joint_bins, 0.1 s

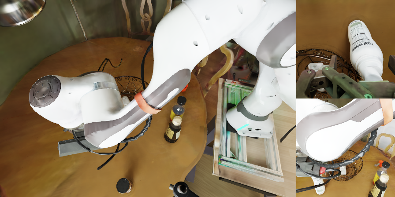R joints 23 35 9 -86 -16 120 100, 626 323 163, 5 -12 -99, 89 46 -1, 86. Camera 363 465 732, 16 -52 -84, -95 -30 0

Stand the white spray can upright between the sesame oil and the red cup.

128 128 128 128 128 128 128 234
